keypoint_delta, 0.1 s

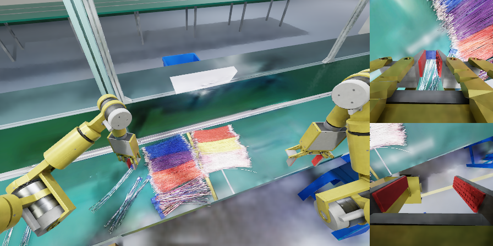R 429 573 356, 0 100 -1, 100 -1 -1, 83. L -237 685 419, -1 100 -1, 98 1 -21, 19. Base. Camera 764, 0 71 71, 100 1 0

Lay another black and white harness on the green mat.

R500500500500500500500500500 L475482495497500503506500501
